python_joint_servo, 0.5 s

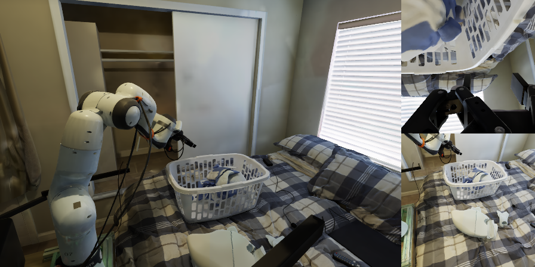R joints 17 18 27 -109 -81 148 102, 596 457 447, 78 10 -62, -8 99 7, 50. Camera 153 -677 920, 38 87 -31, 92 -40 0
arm.servo_j([0.294, 0.306, 0.464, -1.895, -1.419, 2.577, 1.782])
arm.gripper.move(0.050)

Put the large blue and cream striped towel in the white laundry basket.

arm.servo_j([0.236, -0.087, 0.471, -2.120, -1.014, 2.630, 1.465])
